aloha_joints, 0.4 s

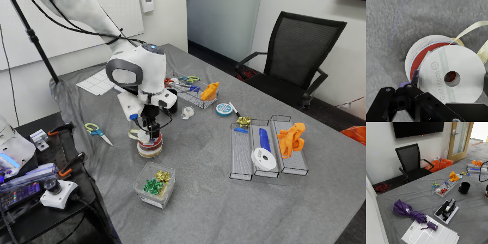R joints 4 29 -25 -128 18 142 -25, 444 -190 61, -20 4 -98, 18 98 1, 82. Camera 255 -730 624, 41 62 -67, 81 -58 -4
[0.071, 0.508, -0.434, -2.240, 0.308, 2.485, -0.428, 0.93]

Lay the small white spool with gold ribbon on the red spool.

[0.063, 0.527, -0.435, -2.216, 0.305, 2.477, -0.425, 0.47]
